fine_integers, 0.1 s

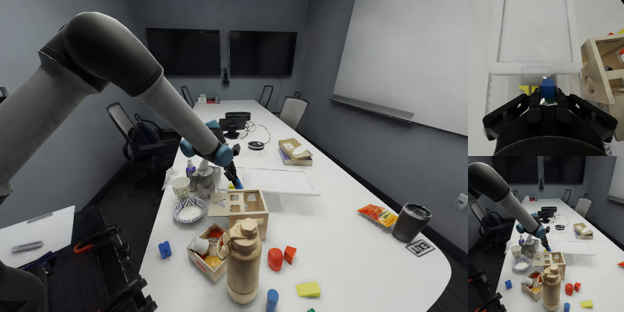R 704 70 112, 18 -37 -91, -79 -61 9, 28. Camera 215 -412 592, 63 63 -45, 71 -71 0
70375,6999,11197,25607,-12219,4811,2768

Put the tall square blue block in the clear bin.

70916,5823,8636,25607,-12239,4837,0
